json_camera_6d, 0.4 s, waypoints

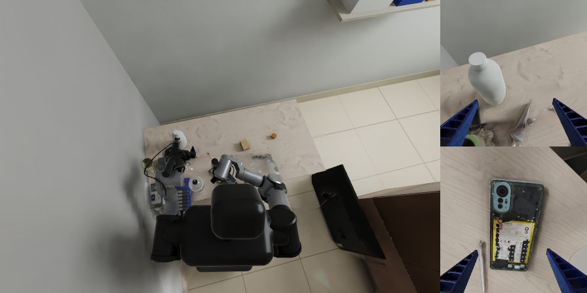R -1 187 1235, -1 33 94, -64 72 -26, 92. L -215 -3 1105, 9 -58 81, 99 11 -3, 103. Camera 1279, 1 -33 -94
{"right": {"position": [-0.001, 0.187, 1.235], "rotation": [0.765, 0.611, -0.204, -0.644, 0.720, -0.259], "gripper": 0.092}, "left": {"position": [-0.215, -0.003, 1.105], "rotation": [0.065, -0.806, -0.589, 0.994, 0.105, -0.034], "gripper": 0.103}}

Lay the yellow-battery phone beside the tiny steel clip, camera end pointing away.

{"right": {"position": [-0.001, 0.190, 1.244], "rotation": [0.689, 0.686, -0.234, -0.725, 0.647, -0.238], "gripper": 0.091}, "left": {"position": [-0.215, -0.003, 1.105], "rotation": [0.065, -0.806, -0.589, 0.994, 0.105, -0.034], "gripper": 0.103}}
